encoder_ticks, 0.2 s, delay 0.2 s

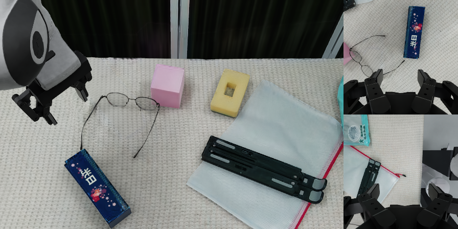R joints 0 -41 -1 -154 -1 112 45, 320 -254 298, -3 -1 -100, -100 -1 3, 85. L joints -8 2 8 -131 -8 134 96, 524 240 197, 2 -9 -100, -71 70 -8, 61. Camera 115 35 807, 54 1 -84, 3 -100 0
2049,1581,2042,291,2038,3319,2556,85,1960,2075,2140,561,1956,3569,3143,61

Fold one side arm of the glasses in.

2049,1581,2042,291,2038,3319,2556,85,1973,2250,2129,697,1886,3589,3356,53
